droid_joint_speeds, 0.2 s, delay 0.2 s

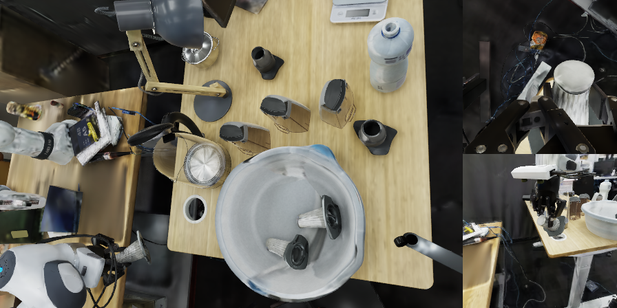R joints 42 5 -16 -128 10 135 104, 479 254 171, -1 11 -99, 100 7 0, 44. Camera 295 -407 869, 36 30 -88, -39 -82 -43

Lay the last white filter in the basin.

[-0.06, -0.20, -0.04, -0.06, -0.47, -0.26, 0.30, 0.70]
